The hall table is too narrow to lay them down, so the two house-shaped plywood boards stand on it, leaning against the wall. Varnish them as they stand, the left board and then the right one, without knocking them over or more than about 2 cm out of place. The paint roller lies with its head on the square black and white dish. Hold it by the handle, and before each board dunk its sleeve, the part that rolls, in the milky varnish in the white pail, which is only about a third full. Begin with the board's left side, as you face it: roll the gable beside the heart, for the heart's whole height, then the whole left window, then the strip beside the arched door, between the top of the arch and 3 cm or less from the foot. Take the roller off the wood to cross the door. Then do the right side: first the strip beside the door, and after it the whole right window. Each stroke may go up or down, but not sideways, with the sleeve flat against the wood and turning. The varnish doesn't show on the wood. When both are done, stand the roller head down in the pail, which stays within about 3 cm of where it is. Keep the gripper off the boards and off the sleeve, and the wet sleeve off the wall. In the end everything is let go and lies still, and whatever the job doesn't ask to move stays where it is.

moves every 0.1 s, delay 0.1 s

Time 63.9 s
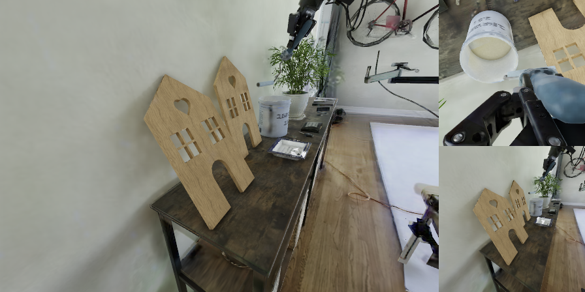C525 R572493447475594523417491445030e631431320

R521520541499523497490
R515513532500517497490
R509505521501511497490
R506500513501507497490
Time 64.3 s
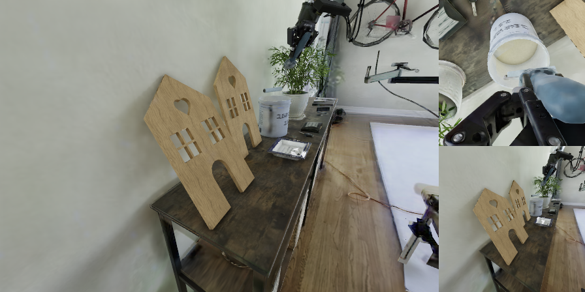C525 R578500458482595524407491464030e631435328

R505498508501505497490
R506499505501504497490
R507500504501504497490
R508501503501503497490
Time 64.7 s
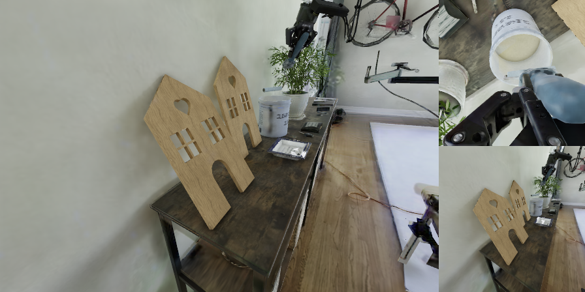C525 R578500460482595526406492467030e630436329

R506501502500502498490
R504501501
R502500501
hold
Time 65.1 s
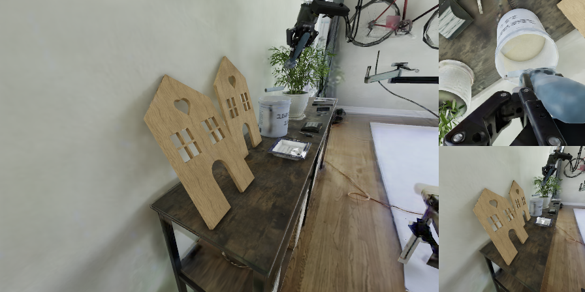C525 R580500460485595526405493469030e630436329

hold
hold
hold
R499505500
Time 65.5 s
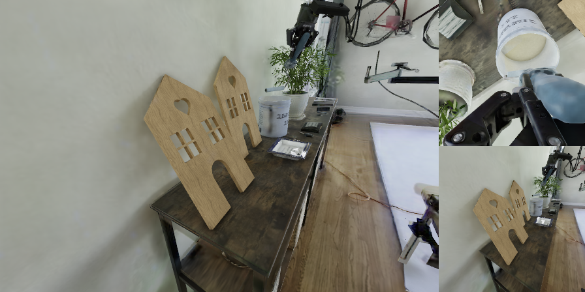C525 R580500461485595526405494469030e630436330

R499510501498500499490
R497522505496500498490
R495532510494500497490
R493541516493500497490
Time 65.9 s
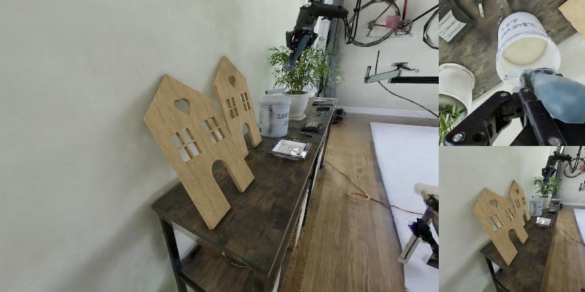C525 R580503461486596524405494469030e629437332

R491545521493500497490
R490547524493500497490
R489546526494500498490
R489546526495500498490
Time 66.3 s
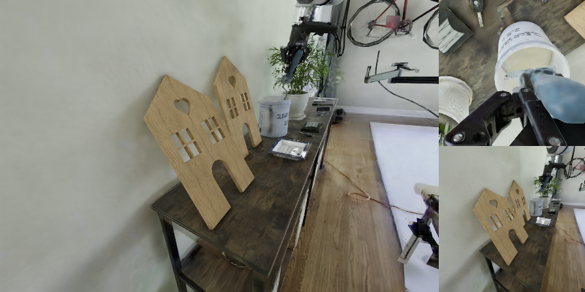C525 R578517464490598516405495470030e626445341

R490545525496500499490
R491545522497500499490
R492545520497500499490
R494544516497500499490
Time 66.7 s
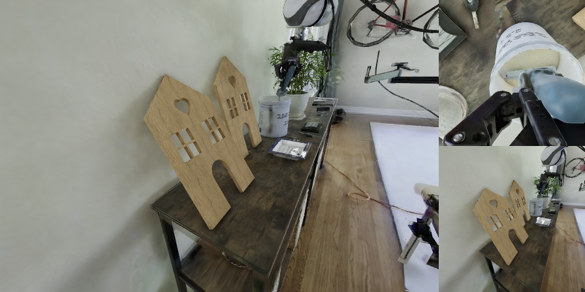C525 R575532470492599511405496470030e623456350

R495542513497501499490
R497536510
R498530508
R499519506
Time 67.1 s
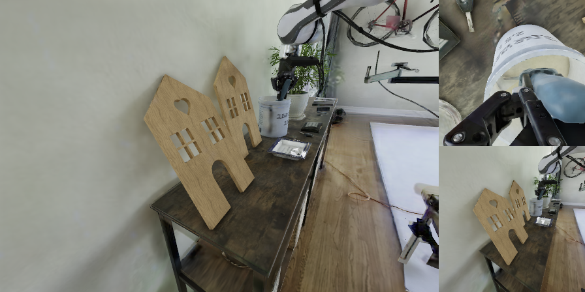C525 R574545473494599508405496470030e621464355

R499511506
R498504506
R499502504
R499502504
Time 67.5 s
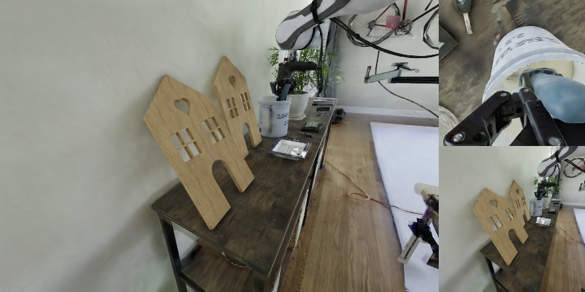C525 R574549473494600507405496470030e620467357

R499502504
R499502504
R499502504
R500502503
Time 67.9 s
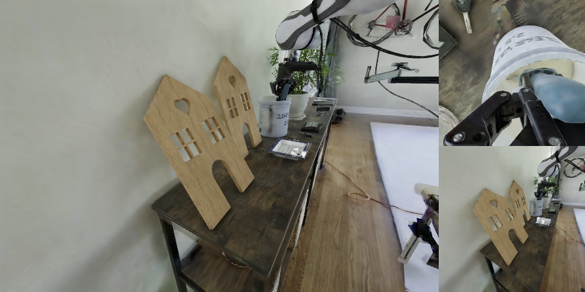C525 R574549473494600507405496470030e620467357

R500502502
hold
hold
R501501499499500500516
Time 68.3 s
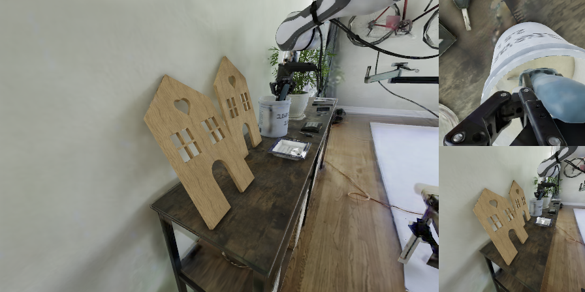C525 R574549474493599509405496471030e620467357

R501500499499500500516
R501500499499500500516
R500500499499500500511
hold
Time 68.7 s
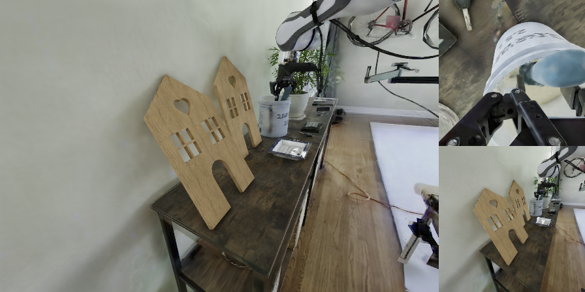C525 R574549474493599509404496471045e620467357

hold
hold
R499499498
hold
hold
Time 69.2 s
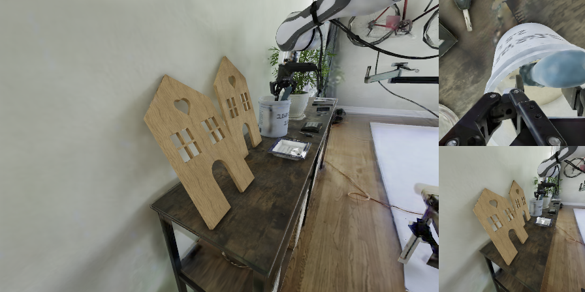C525 R574549474494599508404496471046e620468357

hold
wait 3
R500496500
R500491499
R500478497
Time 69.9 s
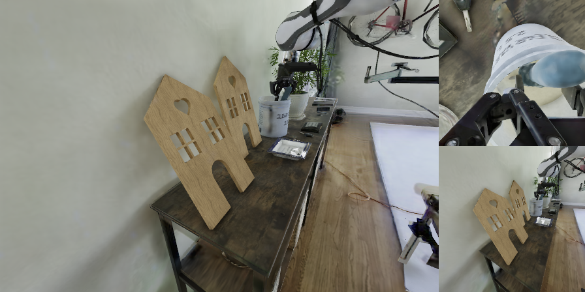C525 R574549474494599508404496471046e620467357

R501466495
R504449488
R507435481
R511426470500499500505
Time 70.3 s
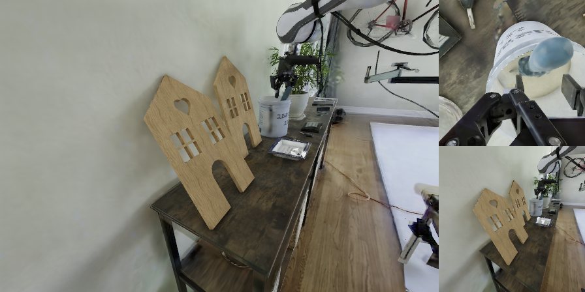C525 R574541474494599508404497471046e620465355

R515423461499500501505
R520430450499500501515
R525439442498500501511
R526454441498499500518
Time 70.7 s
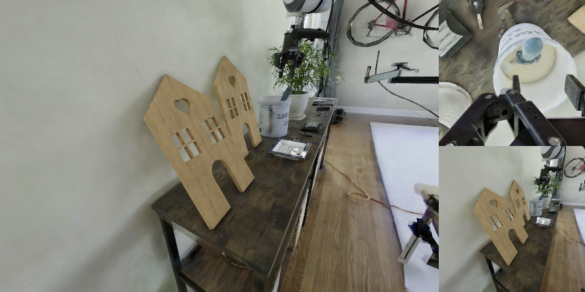C525 R577518468494599510404497471057e623454348

R525466442498499500509
R520480451498499500510
R516489459
R512498470
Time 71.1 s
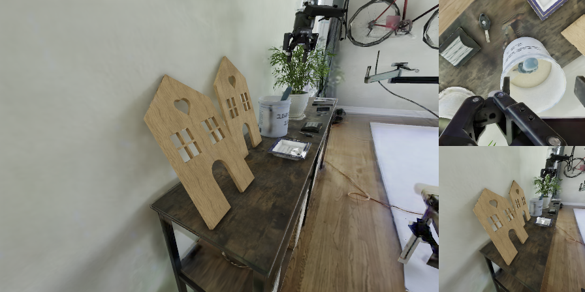C525 R582506456494599509404497472072e626442338

R509502479
R506504485
R505503489
R504502491
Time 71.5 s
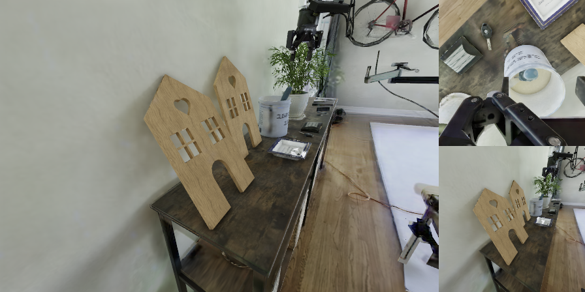C525 R583505452495600508404497472073e627439334

R504501492
R504501492
R503503493
R502505494
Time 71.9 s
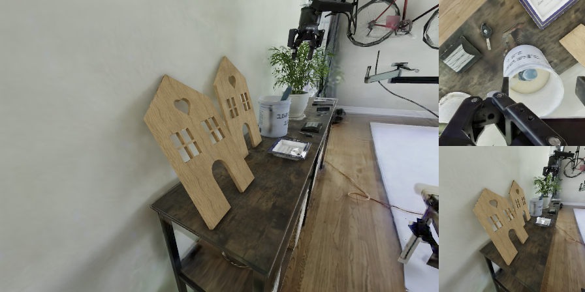C525 R584504451494599508404496471073e628438332

R500506497
R499505499
R499503501
R500500502
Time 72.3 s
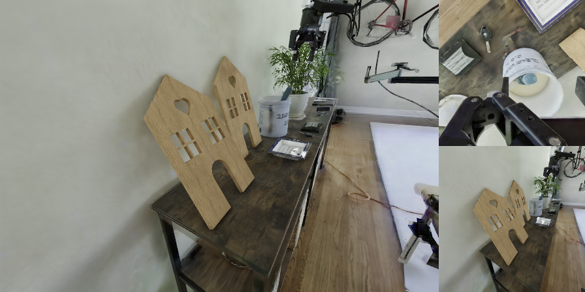C525 R584505450493599508405496471073e629437331

R500499502
R500499502
R500499502
R500499502
R500499502
R499499502
R499499502
R499499502
R499499502
hold
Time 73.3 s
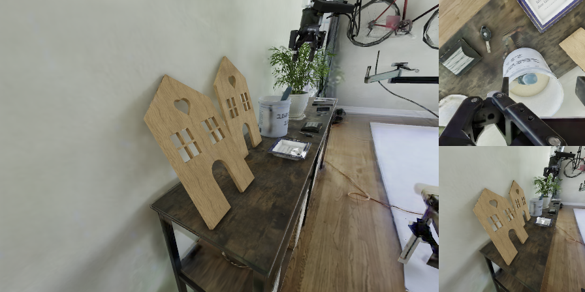C525 R584505450493599508405496471073e629437331

hold
hold
hold
hold
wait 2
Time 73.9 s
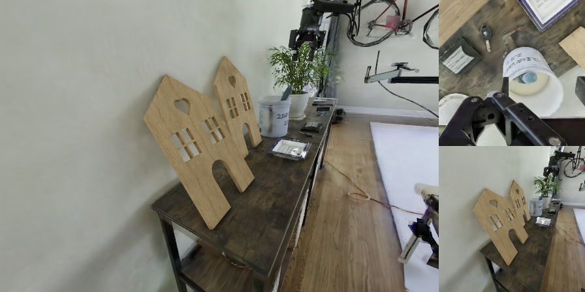C525 R584505450493599508405496471073e629437331

hold
hold
hold
hold
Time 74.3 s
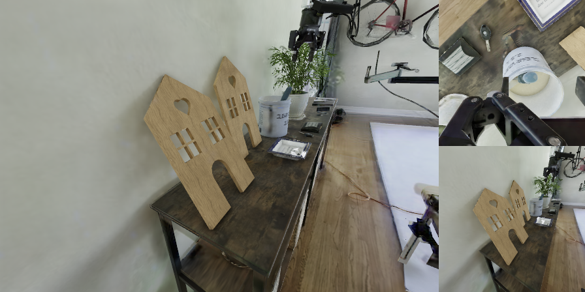C525 R584505450493599508404496471073e629437331

hold
hold
hold
hold
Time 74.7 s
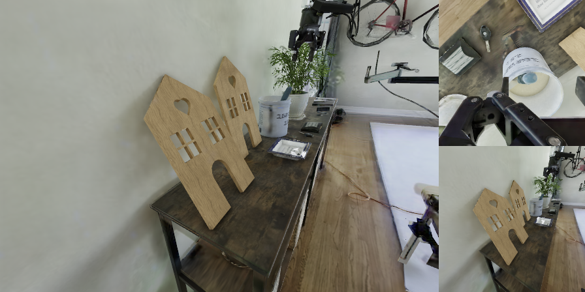C525 R584505450493599508405496471073e629437331

done
